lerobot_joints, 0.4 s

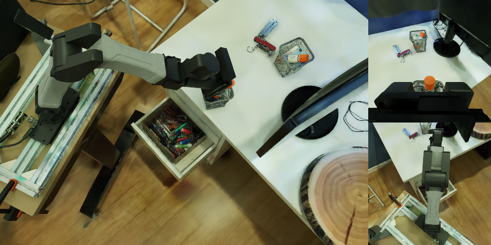R joints 33 122 77 7 -5 -4, 446 308 112, 61 51 -61, 64 -77 0, 22. Camera 508 -100 1031, -12 26 -96, 90 43 0
{"j1.pos": 33.4, "j2.pos": 122.3, "j3.pos": 77.3, "j4.pos": 7.3, "j5.pos": -4.8, "j6.pos": -4.0, "grip.pos": 29}

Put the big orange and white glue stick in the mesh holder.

{"j1.pos": 33.3, "j2.pos": 124.8, "j3.pos": 76.8, "j4.pos": 7.5, "j5.pos": -5.0, "j6.pos": -3.9, "grip.pos": 0}
